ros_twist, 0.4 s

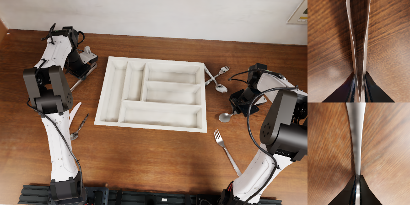R 361 -330 15, -1 2 -100, -87 -49 0, 6. L 488 345 13, 0 1 -100, -50 -87 -1, 13. Camera -6 7 794, 45 1 -90, 6 -100 2

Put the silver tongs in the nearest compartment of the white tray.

right_twist: {linear: {x: 0.002, y: -0.001, z: 0.073}, angular: {x: 0.00, y: 0.01, z: 0.00}}
right_gripper: {position: 0.000}
left_twist: {linear: {x: 0.000, y: 0.002, z: 0.000}, angular: {x: 0.00, y: 0.00, z: 0.00}}
left_gripper: {position: 0.000}
